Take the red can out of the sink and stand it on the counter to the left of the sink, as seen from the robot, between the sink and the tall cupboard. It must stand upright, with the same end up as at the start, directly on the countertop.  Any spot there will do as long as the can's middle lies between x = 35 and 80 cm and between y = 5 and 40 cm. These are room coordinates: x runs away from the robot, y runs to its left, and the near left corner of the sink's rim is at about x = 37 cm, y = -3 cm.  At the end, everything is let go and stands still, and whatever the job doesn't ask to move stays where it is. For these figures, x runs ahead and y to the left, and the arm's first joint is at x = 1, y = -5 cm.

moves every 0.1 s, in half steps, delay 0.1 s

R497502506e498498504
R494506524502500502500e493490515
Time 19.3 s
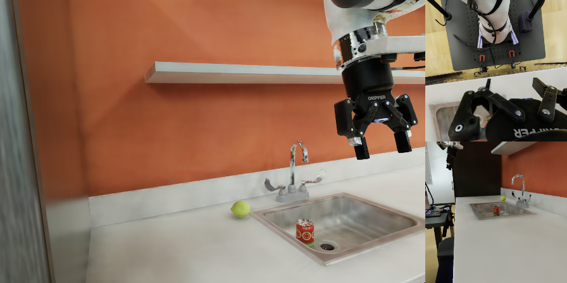C507 R574525361512596475404504471087e616443271

R485514551506502503500e483478535
R478524584510502505500e471466558
R473536618513504507500e458454584
R470546648515504507500e445448611
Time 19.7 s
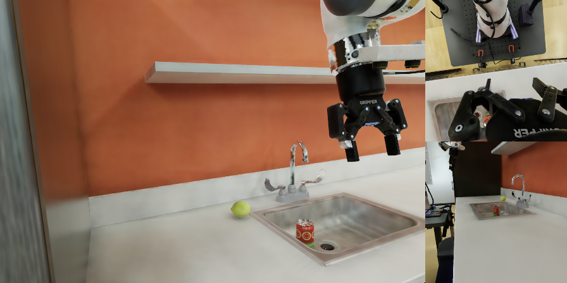C507 R571527367510597479404503471087e615441274

R472558672515504507500e435444639
R476572693517504508500e429448662
R481588707518504506500e427458682
R486604714520504506500e427470698
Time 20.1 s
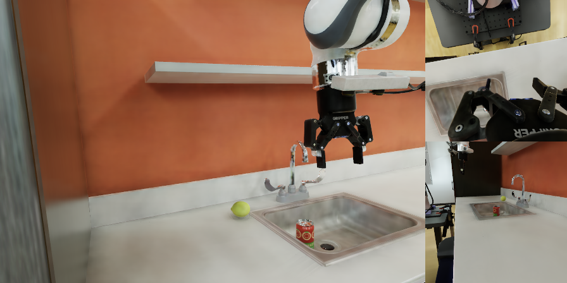C507 R566536390503599490403501475087e608435290

R492618714522502506500e432488709
R500630711522502506500e438506711
R509638702522502504500e446526710
R517642688524502504500e453542703
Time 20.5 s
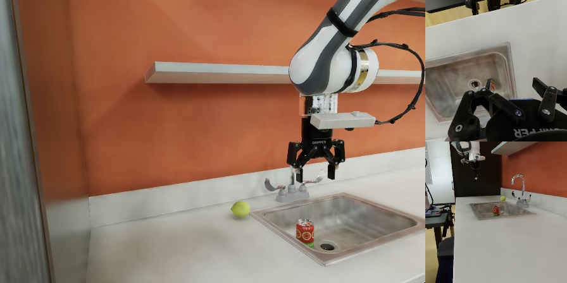C507 R564553418499600502402499478087e599432316

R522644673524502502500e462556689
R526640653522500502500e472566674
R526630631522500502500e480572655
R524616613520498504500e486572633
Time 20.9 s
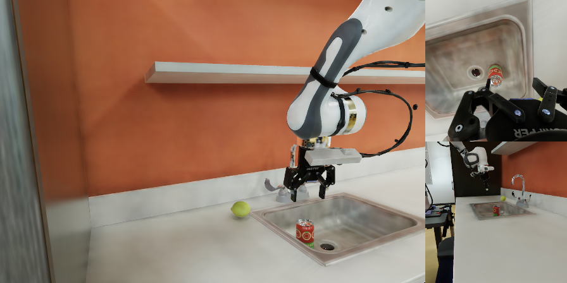C507 R568574440497599514402500481087e593439341

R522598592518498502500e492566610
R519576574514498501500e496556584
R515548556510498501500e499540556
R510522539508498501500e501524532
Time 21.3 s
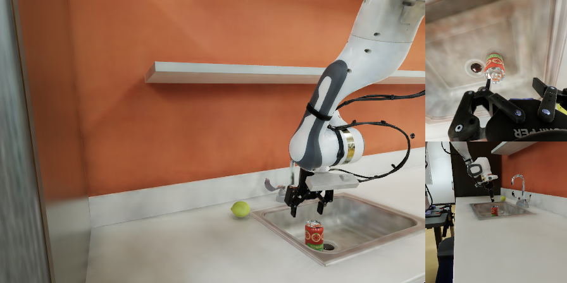C507 R571590451496598521402500481087e591447356

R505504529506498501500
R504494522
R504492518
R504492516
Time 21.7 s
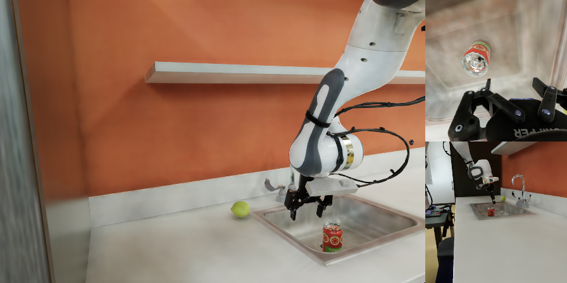C507 R571592453495597523402500482087e591450360

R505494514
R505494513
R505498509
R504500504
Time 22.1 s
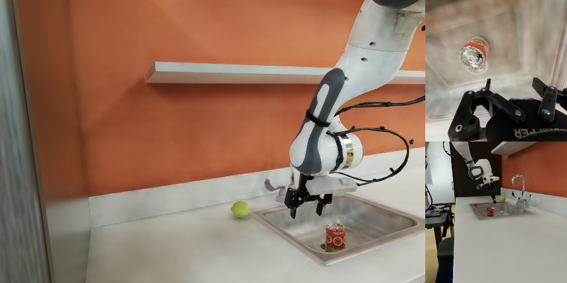C507 R572591454495597524402500481087e591450360

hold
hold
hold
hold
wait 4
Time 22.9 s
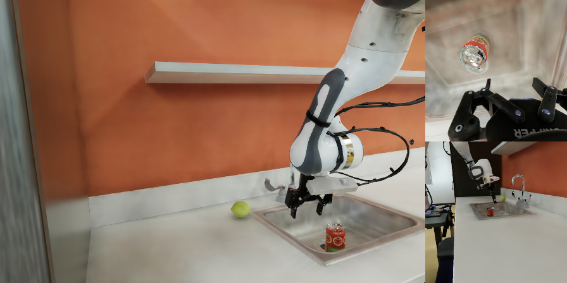C507 R572592455495597524402500481087e593450360

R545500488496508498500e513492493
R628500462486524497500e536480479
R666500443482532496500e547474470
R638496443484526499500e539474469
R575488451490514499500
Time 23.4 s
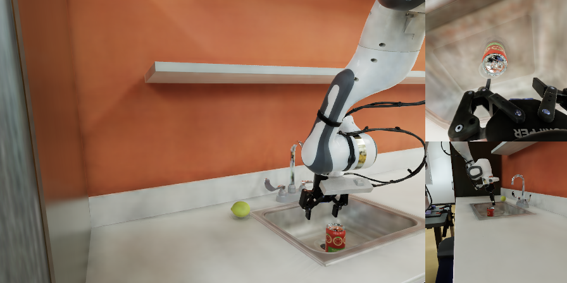C507 R588593453499598521400501490087e596450360

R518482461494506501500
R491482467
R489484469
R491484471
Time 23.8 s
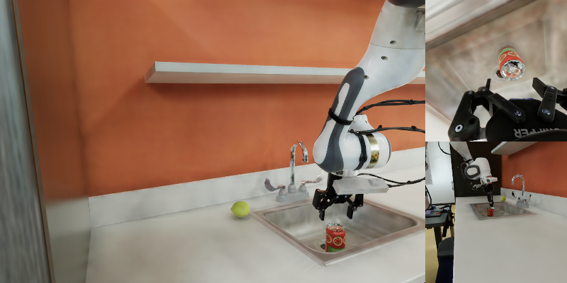C507 R594593451499598519400500494087e598448359

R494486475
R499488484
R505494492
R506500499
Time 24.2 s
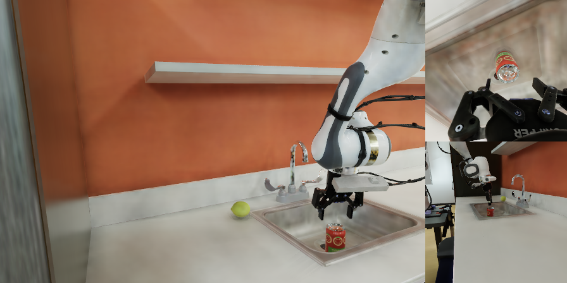C507 R593591448499598517400500495087e598447357

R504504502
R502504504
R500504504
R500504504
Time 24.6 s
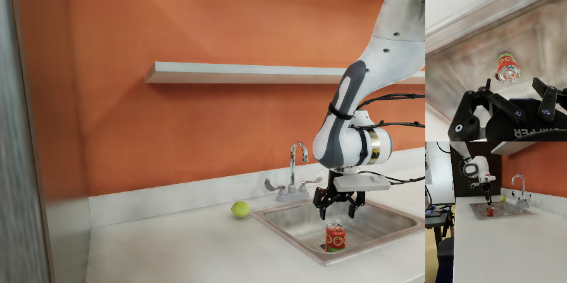C507 R593591447499599517400500495087e598446356

R500504504
R500504504
R500504504
R500504504
R500504504
R500518502
R498530498
R498550500
R497558506
R497560510
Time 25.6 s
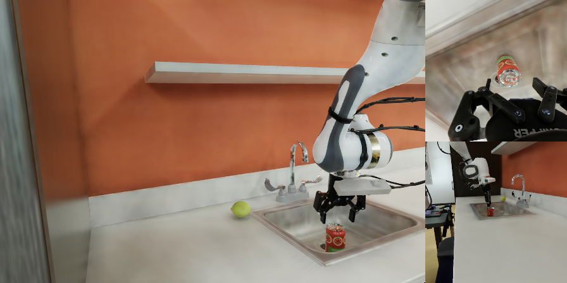C507 R593596446499599516400500495087e598448359

R497554516
R496544520
R496534522
R496526522
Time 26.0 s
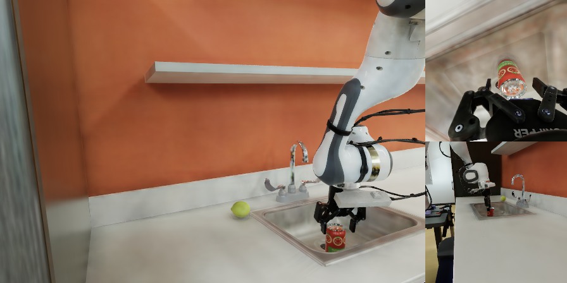C507 R594603446500599516400500495087e597452363

R496522522
R494520520
R494520520
R494522518
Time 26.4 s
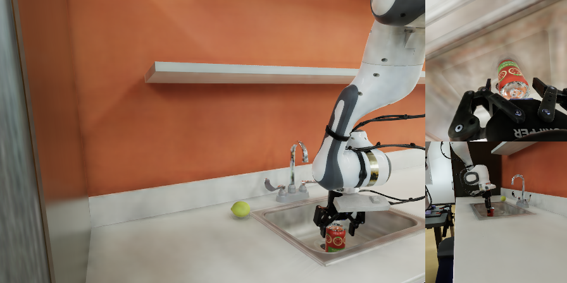C507 R594606446500599516400501495087e597454366

R494516518
R495510516
R495506516
R495502514
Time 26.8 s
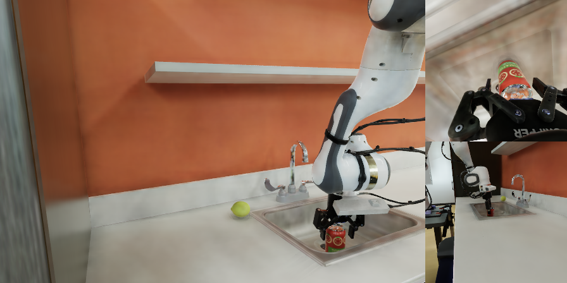C507 R594608447500599516400501495087e597456367

R495502514
R495502514
R495502510
R495502508
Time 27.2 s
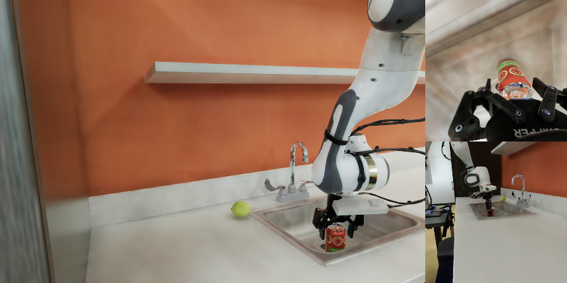C507 R593608448500599517400500495087e597456367

R498502504
hold
hold
hold
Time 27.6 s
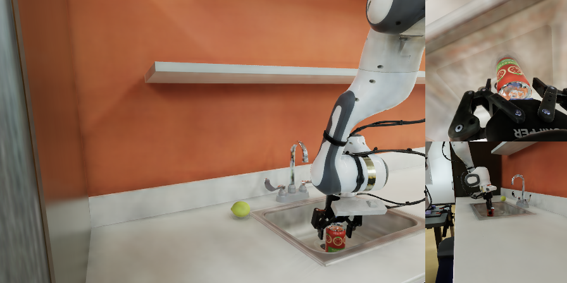C507 R593608449499598517400500495087e597457368

hold
hold
hold
hold
R500498498500500500460
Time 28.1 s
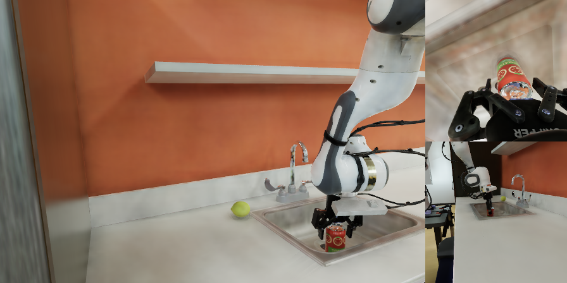C507 R593608449499598517400500495087e597457368

R500498498500500500460
R500498498500500500460
R500498498500500500460
R500498498500500500460
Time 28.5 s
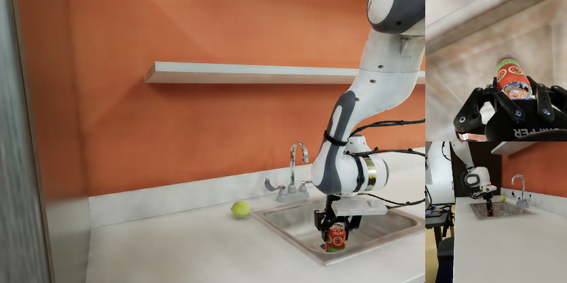C507 R593608449499598517400500495061e597457368

R500498498500500500460
R500498498500500500460
R500498498500500500460
hold
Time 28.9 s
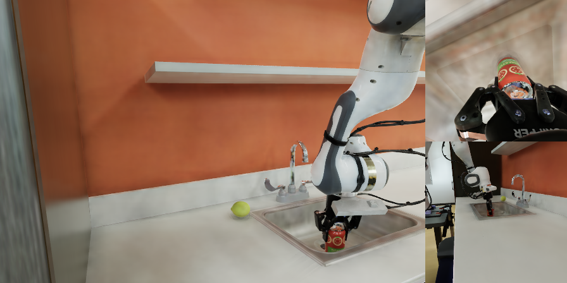C507 R593608449499598517400500495058e597456368

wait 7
R500480498
R500460498
R496418496
R495380493
R482352482498496500490
R470338473498494500490
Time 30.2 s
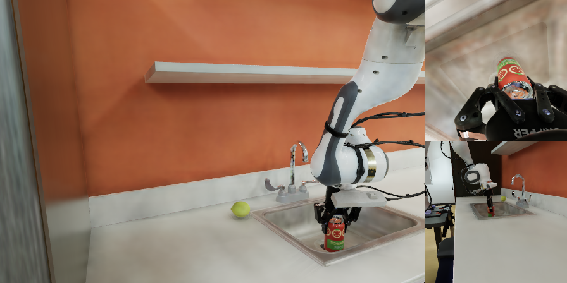C507 R593600450499598518400500495058e597452363

R446346457496484498490
R427358445496476498490
R417390438498474498490
R417418438498474498490
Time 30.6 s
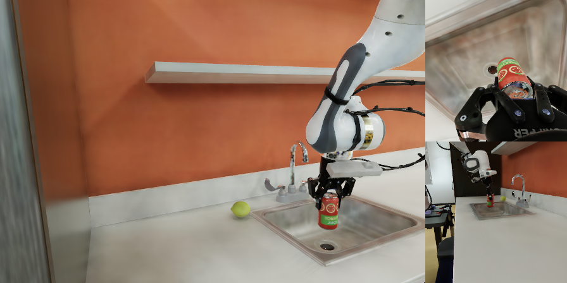C507 R585579447497598518401499487058e597441348

R423438441498476496490
R425458443498476496490
R423468447498476496490
R420474448498476498490
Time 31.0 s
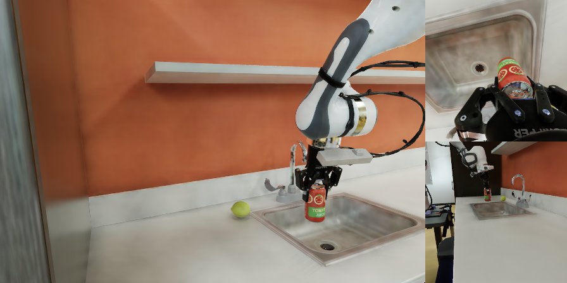C507 R570570439494598517404499474058e595437337

R418478450498478498490
R418482450498478498490
R416484450500478498490
R416486450500478498490
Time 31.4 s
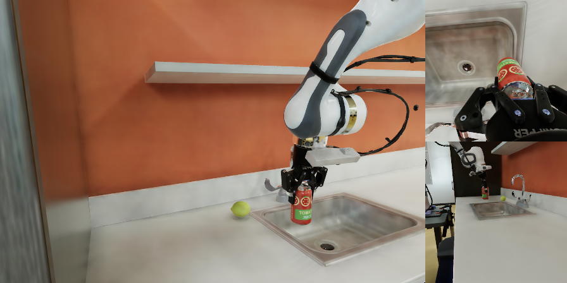C507 R557569432493598516407499463058e593436334

R416486452500478498490
R416486454500478498490
R416486456500478498490
R416486456500478498490
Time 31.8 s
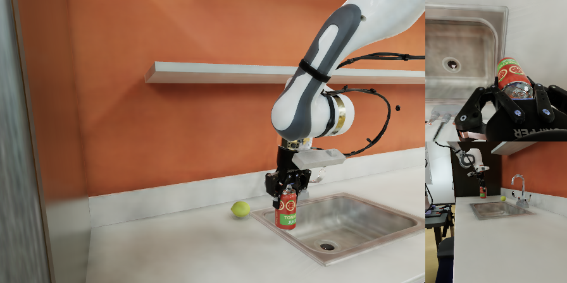C507 R546569425491598515411499453058e591435332

R416488456500478498490
R416488456500478498490
R414490458500478498490
R413492460500478498490
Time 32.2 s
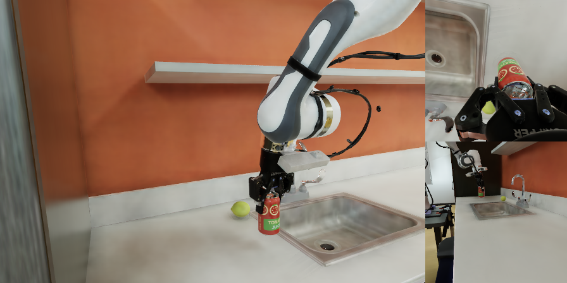C507 R531569417489598514418499442058e589435330

R438492476500484496490
R443500483502488496490
R449506489500492498490
R445510489
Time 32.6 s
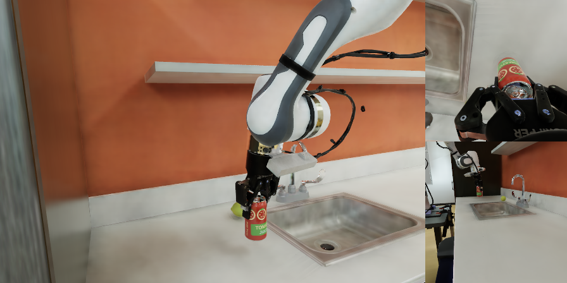C507 R524569412488598513423500436058e587435330

R445512491500498500490
R446512497
R453508504
R461510508
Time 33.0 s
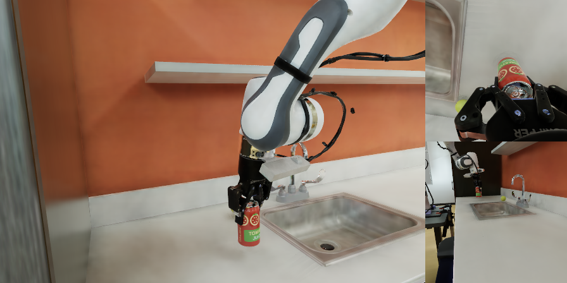C507 R518571408489599512426500433058e586436331

R467512511
R471514511
R471516511
R471518511
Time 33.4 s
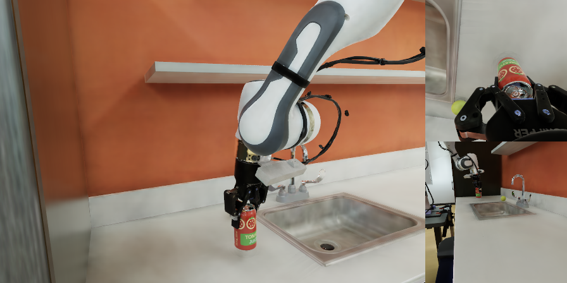C507 R517573408489599512426500433058e585437332

R471514511
R475510512
R477504514
R478500516
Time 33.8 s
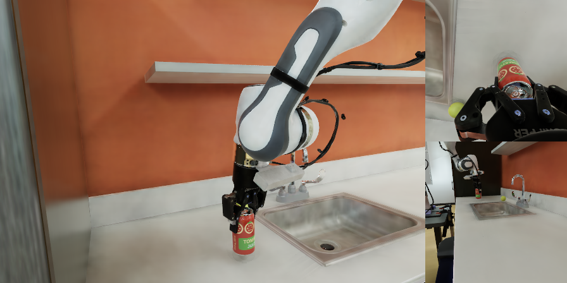C507 R515575407489599512426499433058e584437334

R480498516
R480498516
R483500512
R489502509
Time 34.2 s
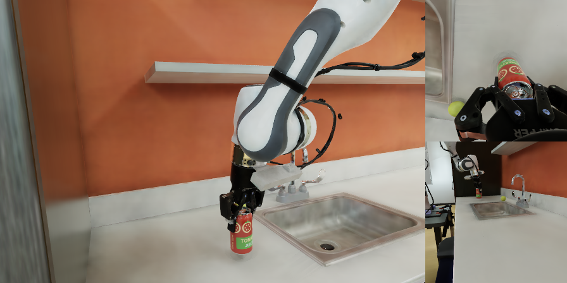C507 R514575408488598513425500434058e583438335

R495502506
hold
hold
hold
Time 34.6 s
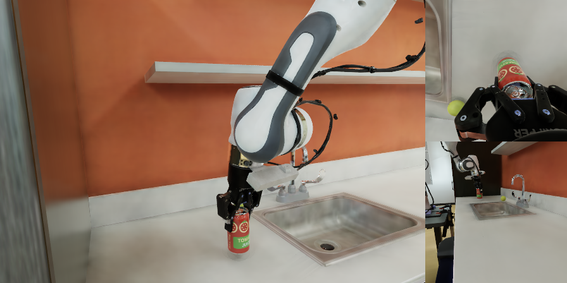C507 R512575409488598513424500435058e582438336

R502498498
R502498496
R502498496
R502498496
R502498498
R502498498
R502498498
R502504498
R502510498
R502512498
R502518498
R502524498
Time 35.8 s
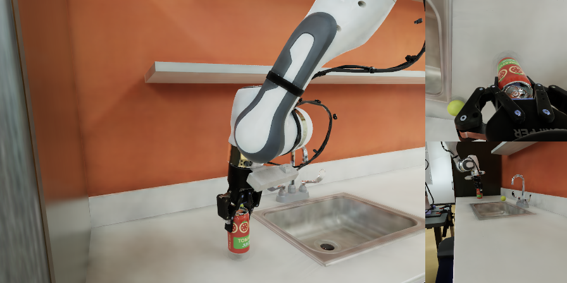C507 R513576409489599513425500434058e582438337

R502522498
R500522498
R500522498
R500516498
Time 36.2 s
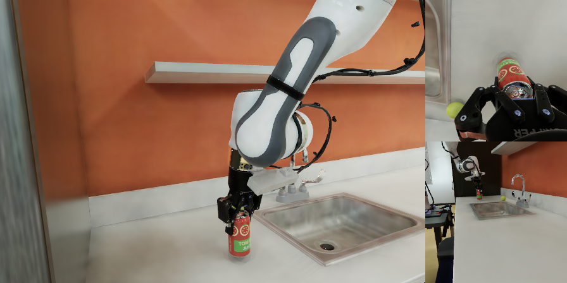C507 R513578409489599513425500434058e582439338

R500514498
R500510500
R500508500
R500506500
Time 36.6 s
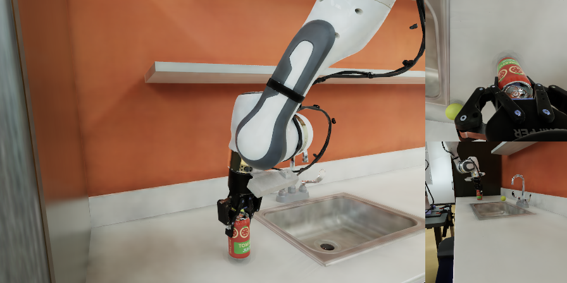C507 R513579409489599513425500434058e581439338

R500506500
R500506498
R500506498
R500504498
hold
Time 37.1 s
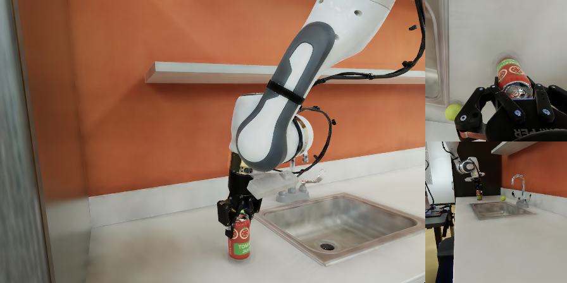C507 R513580409488598513424500434058e581440339

hold
hold
hold
R502498500500498500522
R502498500500498500522
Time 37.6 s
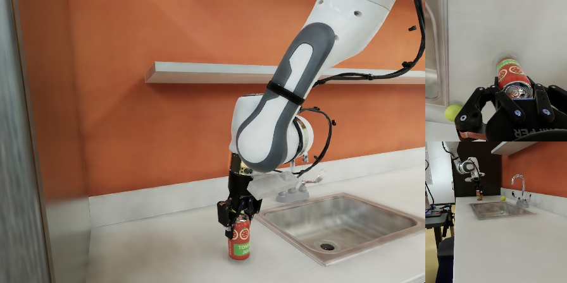C507 R513580409488598513424500434058e581440339

R502498500500498500522
R502500500500498498516
R502500498500498498506
hold
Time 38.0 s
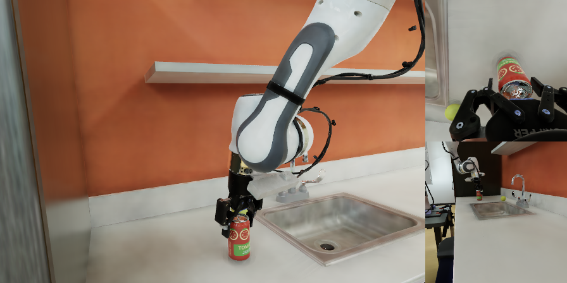C507 R512580409488598513425500434080e581440339

hold
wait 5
R504486496498500500507
R507474495498500500507
R509446493498500500505
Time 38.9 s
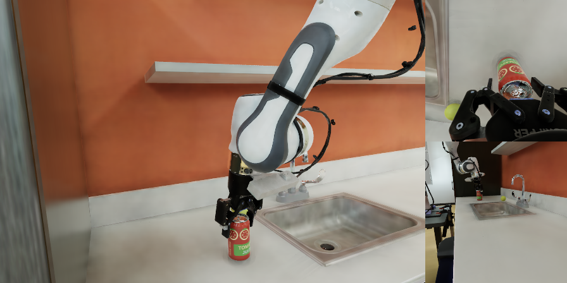C507 R513579409489598513425500434085e581439338

R509422487
R512400483
R514388479
R516402479
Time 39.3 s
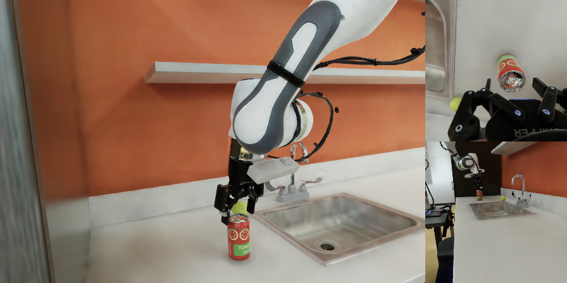C507 R513569408489599513425501434087e584436331

R518422482
R515456485
R511482489
R507498491
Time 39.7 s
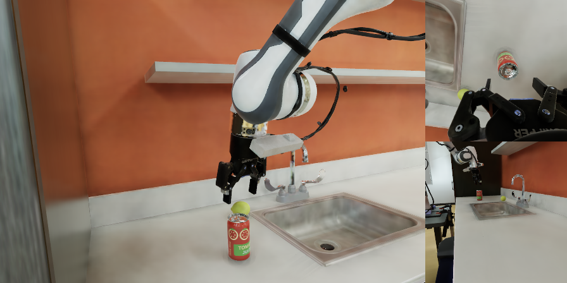C507 R515557407490598514425501434087e589433322

R503506492
R502504496
hold
hold
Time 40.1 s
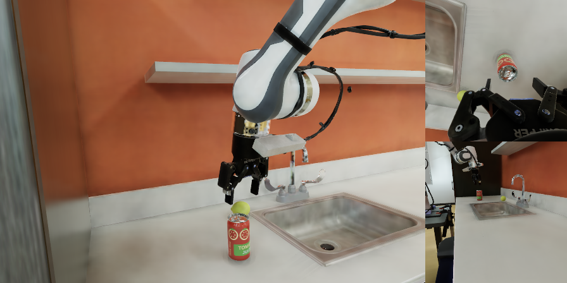C507 R516558406489599513425500434087e589433321

hold
hold
hold
hold
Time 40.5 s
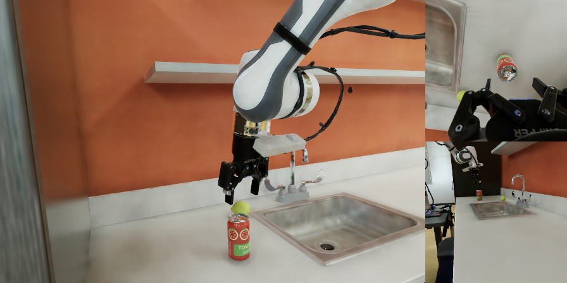C507 R516558406489599512425500434087e589433321

hold
hold
hold
hold
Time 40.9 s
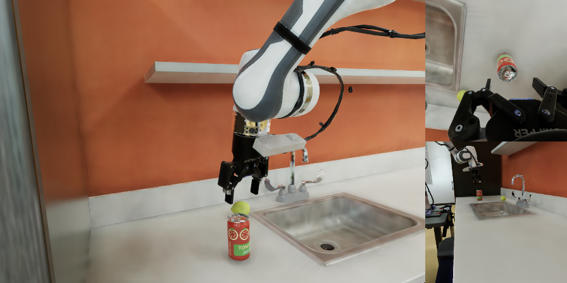C507 R516557406489599513425500434087e589433321

hold
hold
hold
hold
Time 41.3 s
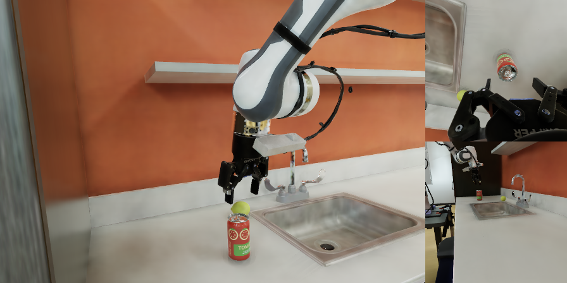C507 R516557406489599513425500434087e589433321

hold
hold
hold
hold
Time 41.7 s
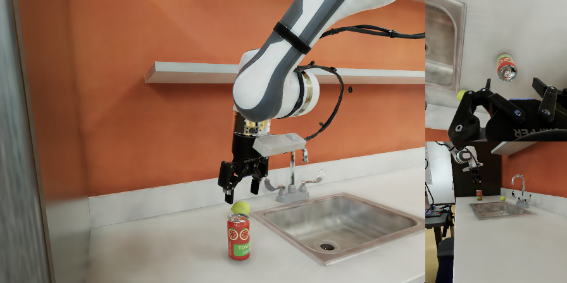C507 R516557406489599513425500434087e589433321

done
